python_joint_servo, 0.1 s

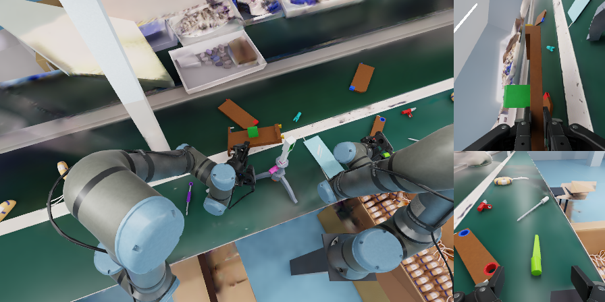R joints -68 -106 -151 -21 32 99, 401 -613 50, 24 -83 -51, -96 -28 -1, 87. L joints -127 -107 -127 -140 -103 248, 416 -31 102, 87 -43 -24, -35 -19 -92, 18. Camera -80 39 1008, 46 1 -89, -1 -100 -2
right.servo_j([-1.189, -1.847, -2.630, -0.359, 0.562, 1.732])
right.gripper.move(0.087)
left.servo_j([-2.224, -1.867, -2.220, -2.438, -1.789, 4.330])
left.gripper.move(0.018)

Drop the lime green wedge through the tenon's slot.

right.servo_j([-1.223, -1.940, -2.638, -0.176, 0.557, 1.688])
right.gripper.move(0.046)
left.gripper.move(0.000)
